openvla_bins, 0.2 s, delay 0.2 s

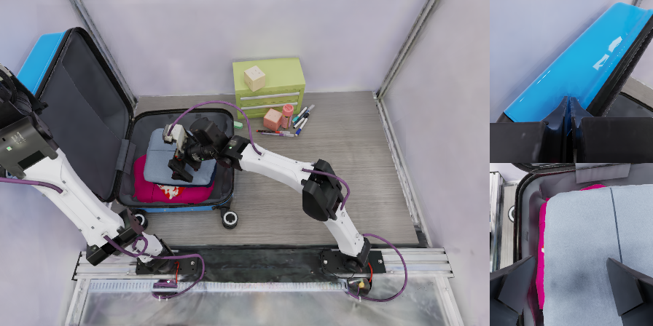R -216 3 862, -88 15 44, 12 -84 52, 88. L -493 -145 590, -60 -55 58, 78 -56 27, 0. Camera 951, -4 -50 -87

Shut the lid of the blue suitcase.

126 120 122 130 124 137 135 136 128 123 131 129 132 0
